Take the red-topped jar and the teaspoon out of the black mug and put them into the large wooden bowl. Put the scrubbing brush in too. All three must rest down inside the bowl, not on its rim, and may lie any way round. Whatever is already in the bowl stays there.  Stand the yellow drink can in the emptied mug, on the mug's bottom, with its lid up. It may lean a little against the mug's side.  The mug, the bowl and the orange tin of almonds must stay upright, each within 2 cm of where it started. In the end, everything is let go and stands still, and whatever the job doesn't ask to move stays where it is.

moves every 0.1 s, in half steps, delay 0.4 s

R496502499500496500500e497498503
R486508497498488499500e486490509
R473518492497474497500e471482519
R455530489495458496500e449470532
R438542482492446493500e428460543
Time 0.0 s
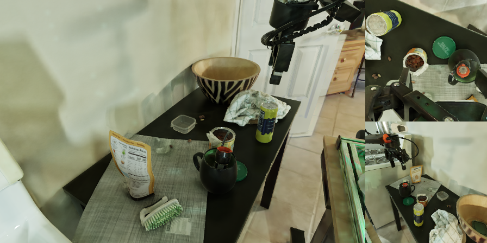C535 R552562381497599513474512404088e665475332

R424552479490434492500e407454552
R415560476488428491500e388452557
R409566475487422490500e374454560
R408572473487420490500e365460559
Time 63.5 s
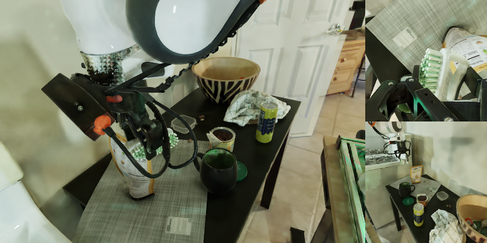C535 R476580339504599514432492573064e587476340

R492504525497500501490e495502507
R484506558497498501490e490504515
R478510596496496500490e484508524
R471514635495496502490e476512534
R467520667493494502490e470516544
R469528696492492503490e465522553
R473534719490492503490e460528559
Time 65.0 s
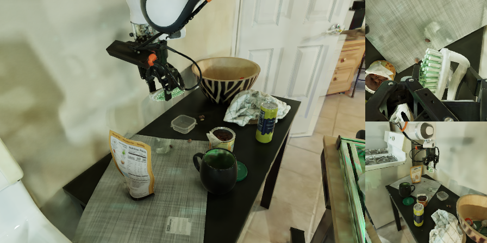C535 R483585417503599510425495566064e584479361

R598530729504488506490e495542586
R631532748505488504490e504544594
R590528678505492504490e500538573
R594526663505492504490e503538570
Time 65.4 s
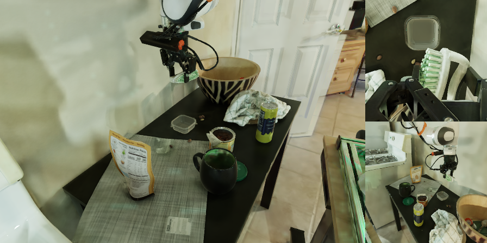C535 R497588450501599510421495562064e584482373

R592524649505492504490e505538564
R608524653506490502490e509538566
R617524652506492502490e513538567
R607524634506494502490e513536561
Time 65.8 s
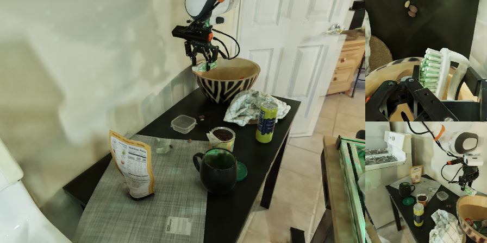C535 R519590481501599512419494558064e587485383

R579522606506494502490e508534550
R540518573506496502490e499530536
R503514546506496502490e492526525
R482512530
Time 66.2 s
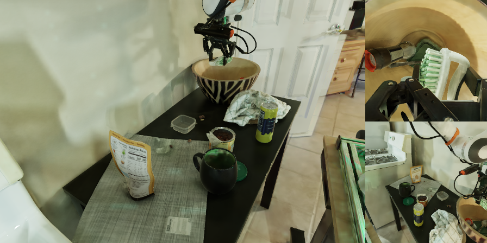C535 R540592501501599514417493555064e591487390

R476510523
R477512521
R477512521
R477512521
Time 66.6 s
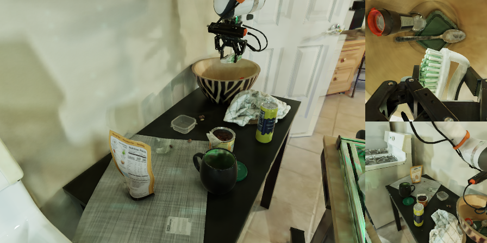C535 R548593507501599515415493553064e593488394

R480512518
R486510514
R493506508
R499500504
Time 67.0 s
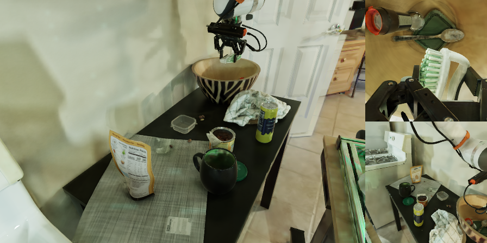C535 R547593508500599516415492552064e592489394

R502496501
R503494499
R503496497
R506498496
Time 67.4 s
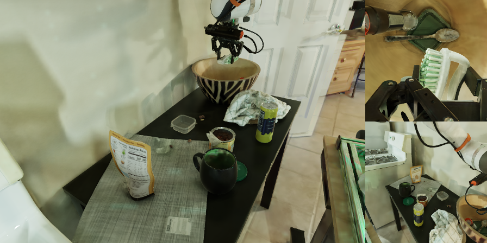C535 R545595510500599517415491552064e591491396

R506498496
R506498496
R504498495
R504498495
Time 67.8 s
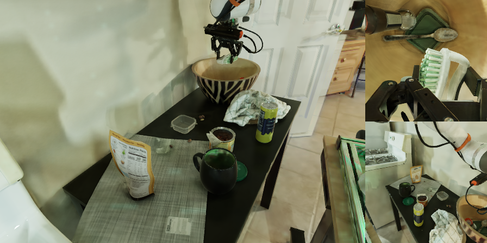C535 R545595511499599517415491552064e591491396

R502498494
R502498494
R502498494
R502498494
R502498494
R502498494
R502500494
R502500494
R502500494
R501500496
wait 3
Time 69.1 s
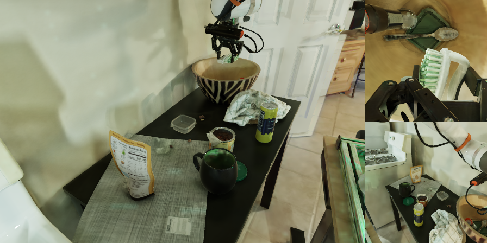C535 R545594510499599517415491552064e591491396

hold
R495528502
R493558506
R489584511
R485604522
R485594528
R486596531
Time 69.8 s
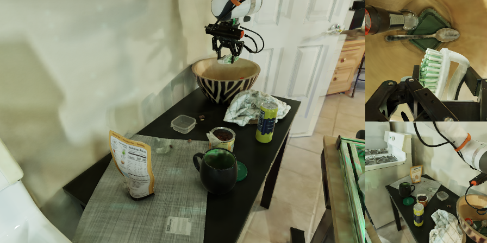C535 R546596509500599516415491553064e591491396

R484596535
R484578535506500502490
R486572535506500502490
R484568537505500504490
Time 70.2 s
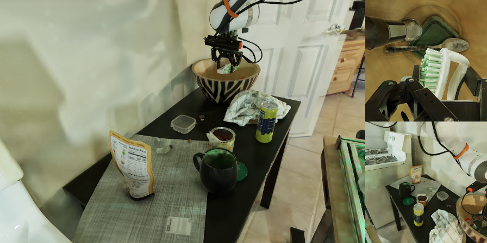C535 R545609508501599514415493553064e588496399

R484558535505500504490
R484550535505500504490
R487538534507500503490
R485526533507500503490
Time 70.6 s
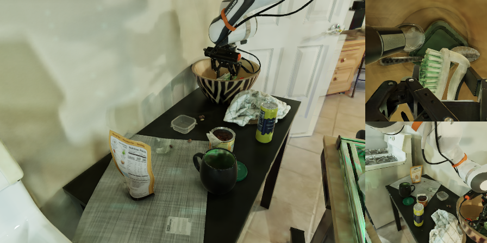C535 R545619508501599513415494553064e586501402

R486518531507500503517
R485514528506500502517
R485512528506500502517
R485514527506500502510
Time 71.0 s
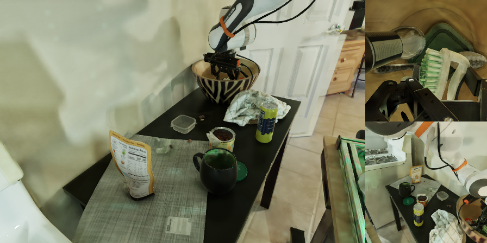C535 R545624509501599514415493553064e586503403

R488516525
R489516524
R494514517
R496508511
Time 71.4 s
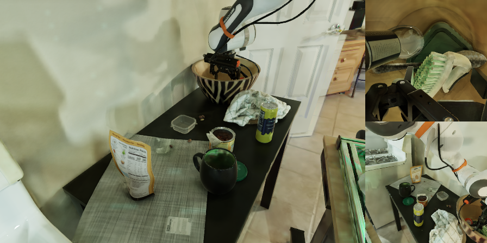C535 R545624510501599514415493553080e585504404

R498502506
R499496502
R498494499
R498494499
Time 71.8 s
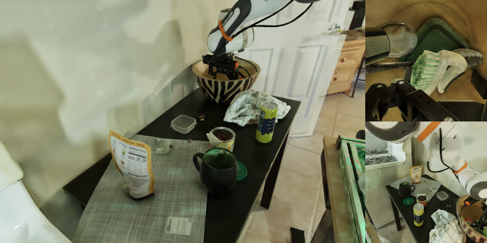C535 R543626512500599516415491552080e585507405

R500468500
R500442500
R502414494
R508394484
R519394469
R526398454493502495500
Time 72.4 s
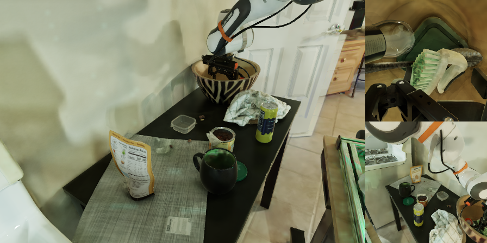C535 R542625514499599517415490552080e585506405

R533414442494500493505
R537426431495500492505
R540438423493500491507
R541446422493500491500
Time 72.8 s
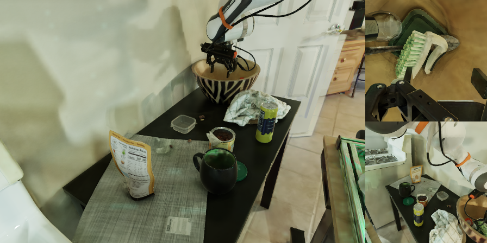C535 R540610515496598519416486552080e587501402

R539462432493502491500
R538478442495502492500
R534492451495502490500
R531500458495502490500
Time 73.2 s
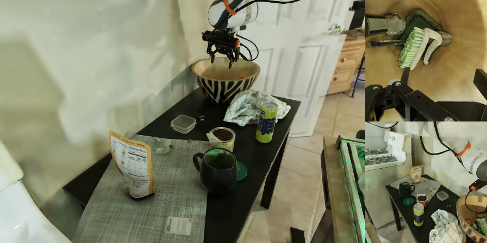C535 R541600511495598518416486552088e590494398

R530502462495504490500
R528500466495504492500
R525500469496502494500
R518498475
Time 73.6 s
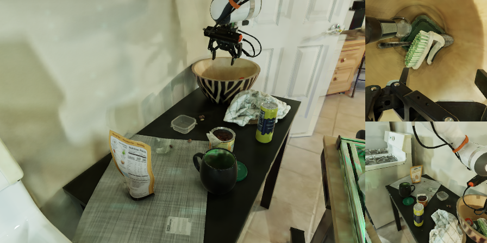C535 R542597508496598518415487551088e591490395

R510500485
R505500491
hold
R499502504
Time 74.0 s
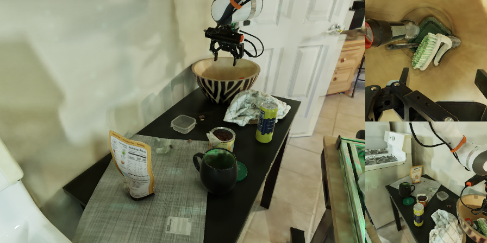C535 R545597505499599517415490552088e591489393

R498502506
R498502506
R498502506
R498502506
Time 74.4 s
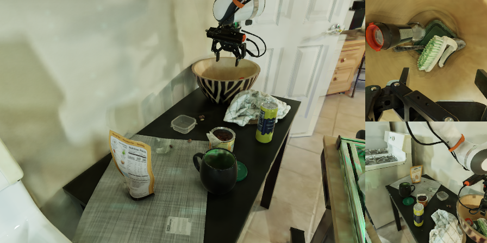C535 R546597503499599516415491553088e592487392

R498502506
R498502506
R498502506
R498502506
R498502506
R498502506
R498502506
R498502506
R498502506
R498500499e500500500
R500494478497498501500e510488491
R506486446493494502500e525468475
R509476405490488505500e546444453
R518464355484482507500e571420427
R526454311482474508500e596400402
R540446275482468508500e616392378
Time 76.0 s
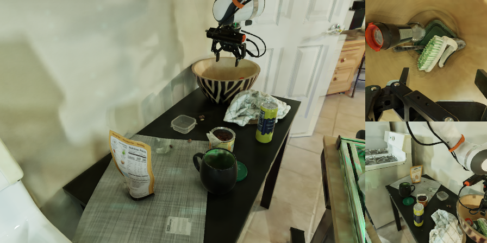C535 R546597503499599516415491552088e593486391

R552448250483462506500e632394358
R549460300488470504500e608420383
R560468294490468503500e612430372
R571480289492466499500e615442362
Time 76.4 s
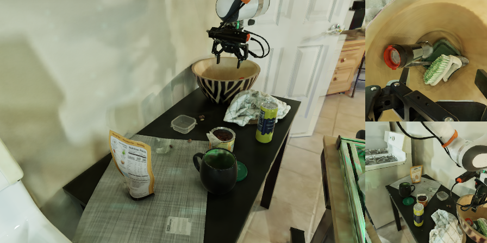C535 R546594486496600509411493546088e599479384

R586492274493462495500e621452349
R594500273496460494500e624464340
R602504291498462493500e620476340
R604510321502468494500e609488351
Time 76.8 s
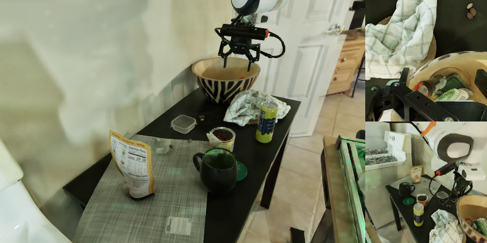C535 R550589460494600502406494533088e612469369

R594512358504474495500e591498370
R575510400506480496500e569504398
R553506441505486498500e549504429
R534502468504492500500
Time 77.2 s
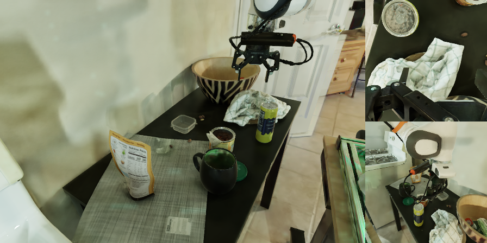C535 R560591431499600498401499516088e624465353

R524502483504494501500
R520502488504494501500
R518502488504494501500
R517502489
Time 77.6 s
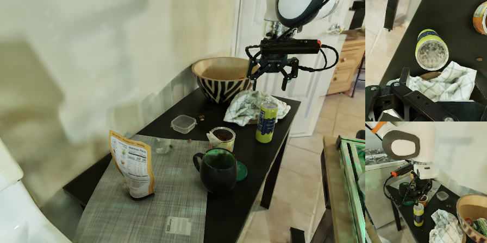C535 R567592420501600498401501510088e632464343

R514502491
R509500493
R504498495
hold
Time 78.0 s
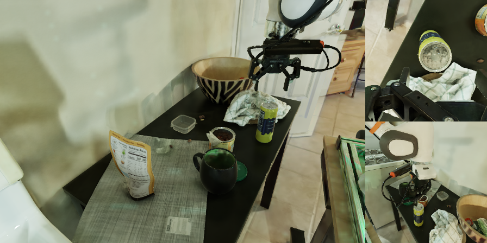C535 R568592420501600498400501509088e633464342

hold
R497502503
R499502504
R499504504
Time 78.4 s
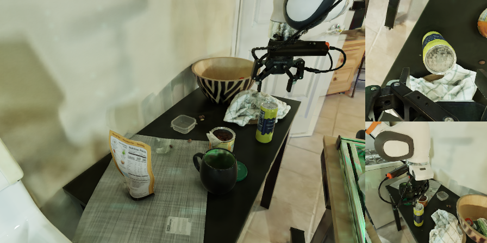C535 R570592419500600500400500508088e634465339

R499504504
R497504503
R497504501
R497502501
R497502503
R497500503
R497500503
R497498503
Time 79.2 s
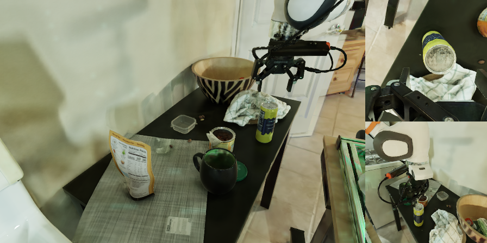C535 R570592419500600500400500508088e634465339

R497498503
R497496501
hold
hold
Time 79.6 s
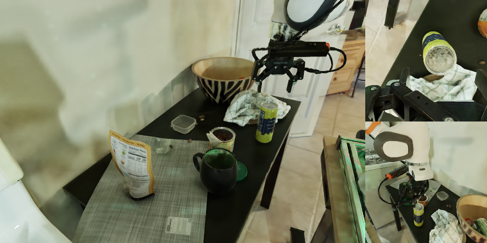C535 R570592419500600500400500508088e634465340

hold
hold
R499520497
R498540495
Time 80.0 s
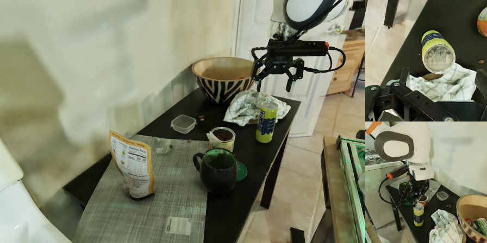C535 R569592419500600500400500508088e633465341

R495560496
R496570494
R497560492
R498552493
R498542493
R498536493
R499532491
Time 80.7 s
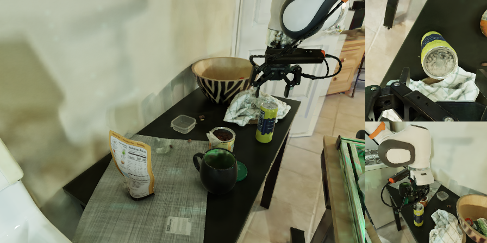C535 R569600419501600500400501507088e630464345

R501524492
R501520492
R501520492
R501522492
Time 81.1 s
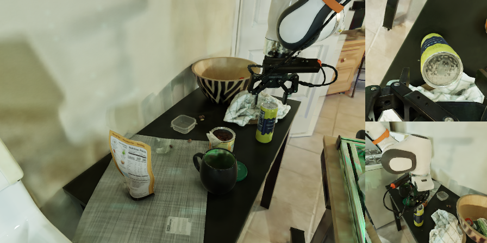C535 R569605420501600499400501507088e626464350

R502524490
R502520490
R502514490
R502508490
